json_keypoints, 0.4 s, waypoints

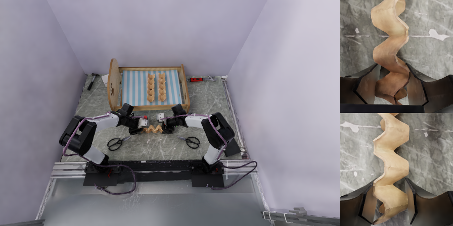R 244 -32 22, -4 78 -62, 100 8 4, 43. L 235 113 20, 4 -66 -75, -100 -1 -5, 43. Camera -193 -20 974, 51 -5 -86, 0 -100 6
{"right": {"points": [248.8, -125.7, 96.3, 212.6, -34.4, 20.4, 275.3, -29.2, 22.9]}, "left": {"points": [229.8, 192.7, 109.6, 203.3, 113.0, 18.3, 265.8, 113.6, 21.1]}}

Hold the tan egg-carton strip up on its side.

{"right": {"points": [248.8, -125.7, 96.3, 214.1, -34.3, 20.4, 273.7, -29.4, 22.8]}, "left": {"points": [229.8, 193.3, 111.6, 192.7, 112.7, 20.6, 276.5, 113.5, 24.4]}}
